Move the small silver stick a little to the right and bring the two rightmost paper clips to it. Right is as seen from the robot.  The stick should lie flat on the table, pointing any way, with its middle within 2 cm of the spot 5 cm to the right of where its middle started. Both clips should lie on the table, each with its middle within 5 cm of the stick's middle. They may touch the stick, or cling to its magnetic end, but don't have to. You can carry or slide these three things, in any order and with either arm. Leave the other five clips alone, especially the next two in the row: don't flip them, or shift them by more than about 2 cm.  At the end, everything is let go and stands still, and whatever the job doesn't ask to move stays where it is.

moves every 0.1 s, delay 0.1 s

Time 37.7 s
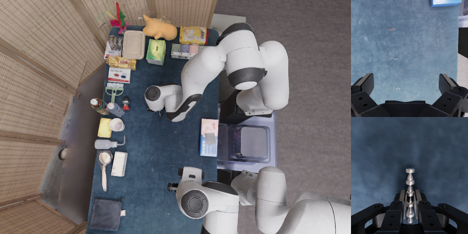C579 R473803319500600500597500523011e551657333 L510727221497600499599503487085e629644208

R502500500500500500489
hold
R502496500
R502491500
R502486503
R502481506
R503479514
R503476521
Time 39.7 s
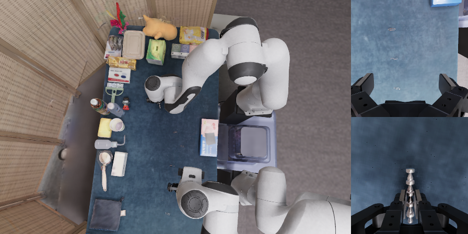C579 R472801331500600501598500520011e552656337 L510727221497600499599503487085e629644208

R505501502
R504501502
R503499502
R502498502
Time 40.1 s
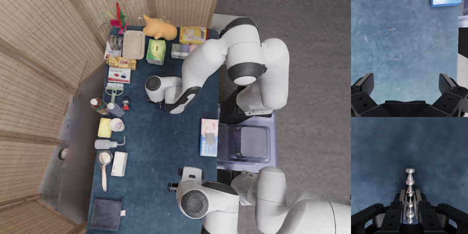C579 R473802331500600501598500520011e552656337 L510727221497600499599503487085e629644208

R502497502
R502497502
R502497502
R503497501
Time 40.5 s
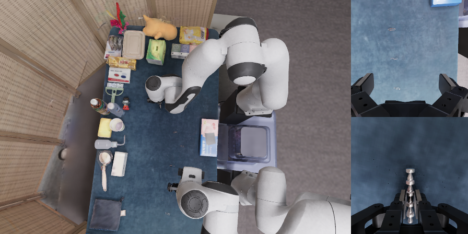C579 R473802332500600501598500522011e552656338 L510727221497600499599503487085e629644208

R502497499
R502496497
R502496496
R501496496
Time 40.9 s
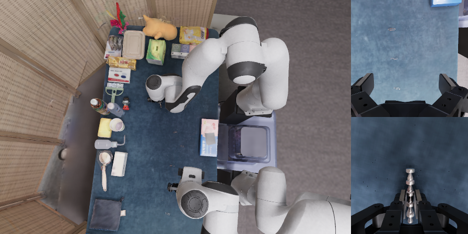C579 R473803332500600501597500523011e552656338 L510727221497600499599503487085e629644208

R501496498
R501496500
R502497501
R502498501
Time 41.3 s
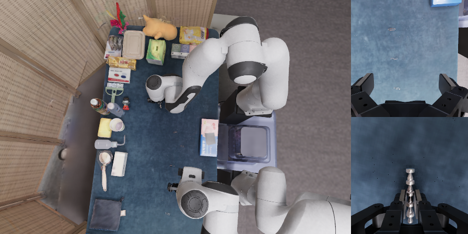C579 R473802332499600500597501523011e552656338 L510727221497600499599503487085e629644208

hold
hold
hold
R500496499500500499525
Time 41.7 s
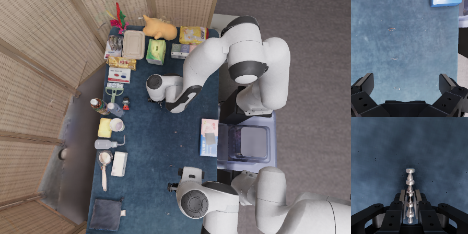C579 R474801332499600500597501522011e553655338 L510727221497600499599503487085e629644208

R500492500500500499525
R500481500500500499525
R500472500500500499516
R508471502500493499500
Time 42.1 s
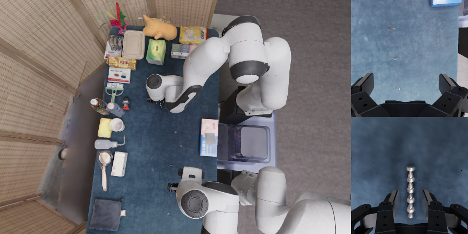C579 R474799332499600500597501522034e554654338 L510727221497600499599503487085e629644208

R517473503500485499500
R536482506500475499500
R550491508500469499500
R561499510500465499487
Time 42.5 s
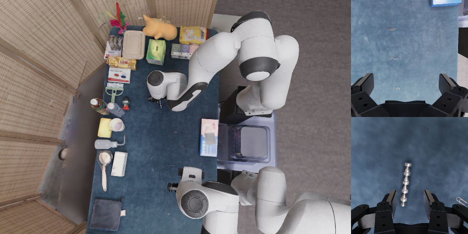C579 R478792332500600499592500538036e561649339 L510727221497600499599503487085e629644208

R564504510500464500487
R560507509500463501487
R554509508501462502500
R543510506501462502500
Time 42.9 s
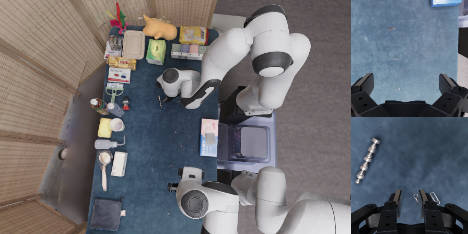C579 R498794336502600499568500573023e570644340 L510727221497600499599503487085e629644208

R534511505501462502500
R522512504501465502500
R513513503501469502500
R504512502501479502500
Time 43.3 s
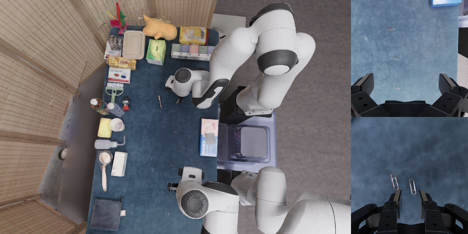C579 R508797337501600499542500591023e573643341 L510727221497600499599503487085e629644208

R499512500501488501500
R495511499500494501500
R494512499500497501500
R494511499
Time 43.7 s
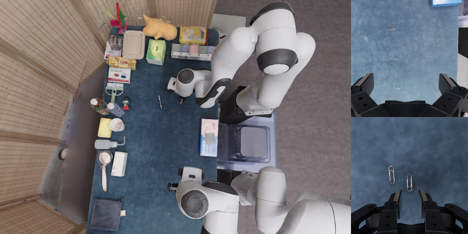C579 R509798338501600500530500595023e573643341 L510727221497600499599503487085e629644208

R494511500
R494511500
R494510500
R494510500
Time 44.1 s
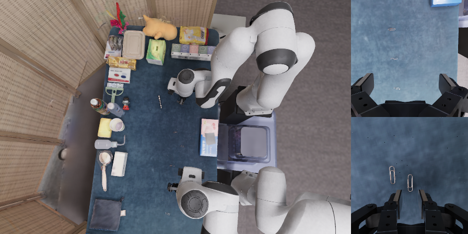C579 R509799337500600500529500596023e572643342 L510727221497600499599503487085e629644208

R494510500
R494508500
R494504500
R494501499
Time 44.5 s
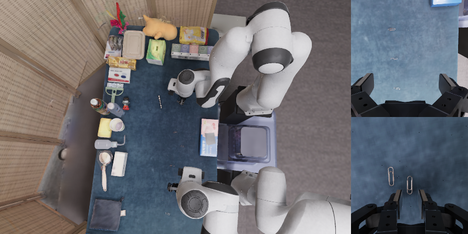C579 R509801338500600499528501596023e570644342 L510727221497600499599503487085e629644208

R495498499
R498497499
R500497499
R502498499
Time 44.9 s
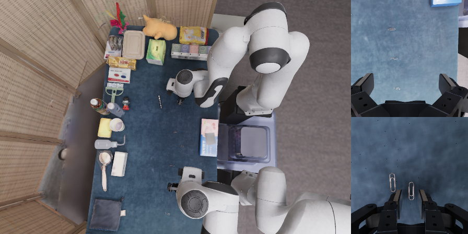C579 R507802337499600499529501596023e568645343 L510727221497600499599503487085e629644208

R503498500
R503498501
R503498501
R503498501
R502498501
R502498501
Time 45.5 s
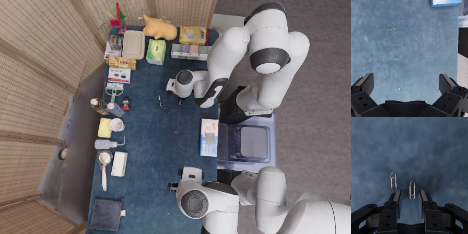C579 R508802337500600499529501596023e568645343 L510727221497600499599503487085e629644208

R502498501
R501498501
R501498500
R501500502
R502503503501501500500
R502505503
R501506502
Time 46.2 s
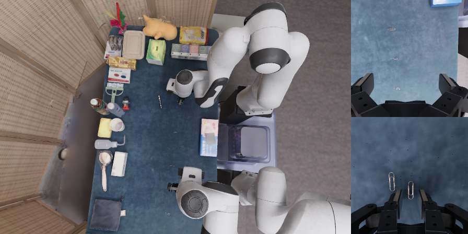C579 R508802338500600500529500596023e568645343 L510727221497600499599503487085e629644208

R501507500
R501508498
R501508498
R500509498
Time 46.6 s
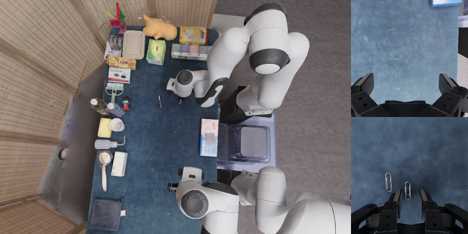C579 R508802339500600501529499596023e568645342 L510727221497600499599503487085e629644208

R500509498
R500509498
R500509498
R500508497
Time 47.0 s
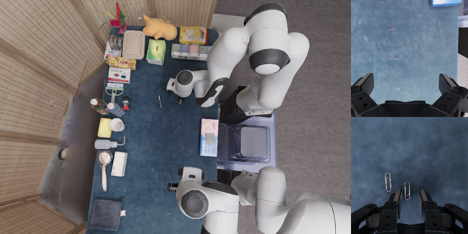C579 R508802339500600501529499596023e568645342 L510727221497600499599503487085e629644208

R500508497
R499507498
R499505499499500500492
R499504500499500500492
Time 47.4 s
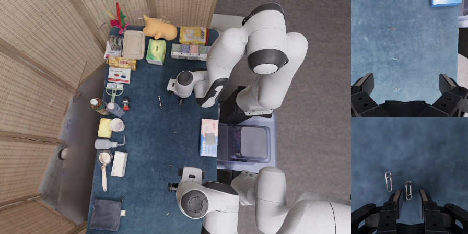C579 R508803338500600501529499596023e567646343 L510727221497600499599503487085e629644208

R499504500499500500478
R500504503499501500485
R500498503499501499485
R501491504499501499493
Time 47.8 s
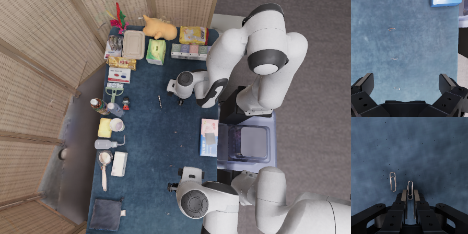C579 R508803337499600500529500596007e567646342 L510727221497600499599503487085e629644208

R501491504499501499493
R501491502500500499493
R501492500
R501492499
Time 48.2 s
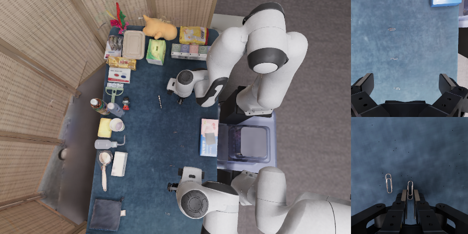C579 R508803338499600500530500595007e567646343 L510727221497600499599503487085e629644208

R501492499
R501492499
R500492499
R500491500
R499492502
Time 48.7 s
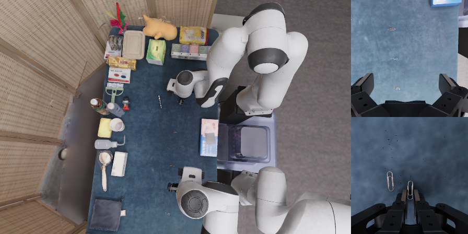C579 R508803338500600500530500596007e567646343 L510727221497600499599503487085e629644208

R499493503
R499496502
hold
R502501499
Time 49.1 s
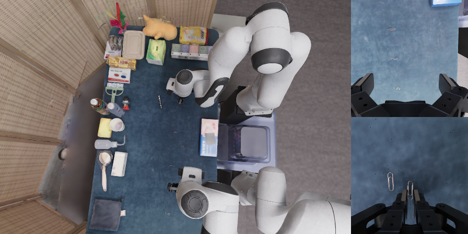C579 R508801338500600501529499596007e569645342 L510727221497600499599503487085e629644208

R502502499
R502502499
R502502499
R502502499
R502502499
R501502499
hold
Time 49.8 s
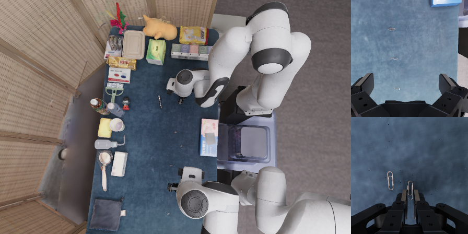C579 R508801338500600501529499596007e570644342 L510727221497600499599503487085e629644208

hold
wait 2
R499495500
R499488500
R487481498
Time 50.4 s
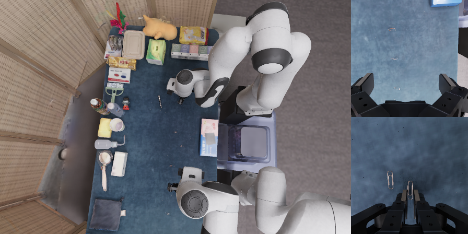C579 R508801338501600500530500595007e570644342 L510727221497600499599503487085e629644208

R476474498
R463476497501499500493
R452480495
R450487495
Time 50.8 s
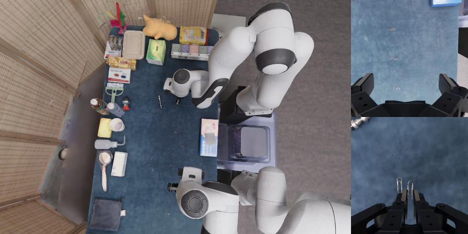C579 R503796336500600500529500596007e571643341 L510727221497600499599503487085e629644208

R461494495500499499493
R466506494
R471515493
R473518494
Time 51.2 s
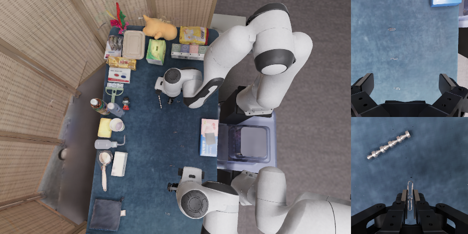C579 R492792335498600500528501596007e570644341 L510727221497600499599503487085e629644208

R475518495
R479515499
R485514501
R489514503
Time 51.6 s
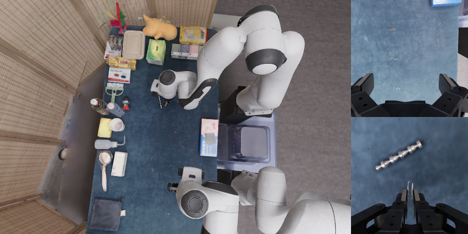C579 R488795333499600498528502596007e564647343 L510727221497600499599503487085e629644208

R492514504
R492515504
R491515504
R490515504
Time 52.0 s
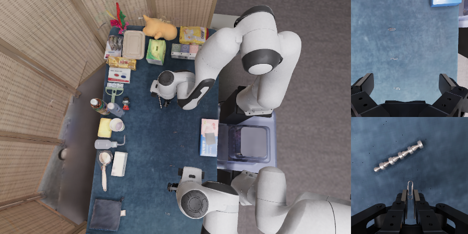C579 R488798333501600498528502596007e562649343 L510727221497600499599503487085e629644208

R490513504
R489510503
R490508503
R489506503
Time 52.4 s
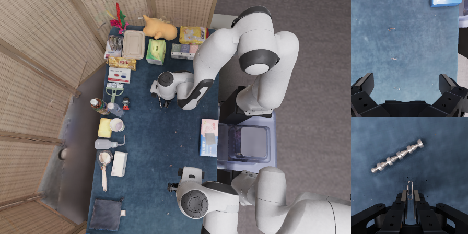C579 R488800333501600498528502596007e560650343 L510727221497600499599503487085e629644208

R490506504
R490506504
R491506503
R494505501
